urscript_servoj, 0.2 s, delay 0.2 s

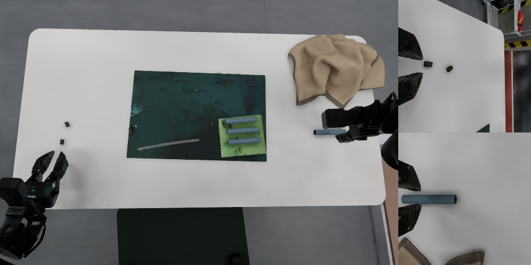R joints -29 -51 38 -56 32 0 65, 408 -534 50, 0 -8 -100, 100 -9 0, 22. L joints 0 55 -50 -84 57 -15 17, 419 343 39, 81 -9 -58, -12 -99 -1, 21. Camera 308 -34 850, 17 -7 -98, -10 -99 5
servoj([-0.5079, -0.8819, 0.6657, -0.9826, 0.5669, 0.0054, 1.1297]) # right
rq_move(197) # right
servoj([-0.0021, 0.9640, -0.8790, -1.4593, 0.9879, -0.2608, 0.3038]) # left
rq_move(198) # left

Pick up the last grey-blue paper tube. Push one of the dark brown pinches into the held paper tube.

servoj([-0.5251, -0.8746, 0.6724, -0.9538, 0.5706, -0.0069, 1.1274]) # right
servoj([0.0285, 0.9446, -0.8345, -1.4529, 0.9784, -0.2557, 0.2975]) # left
rq_move(195) # left
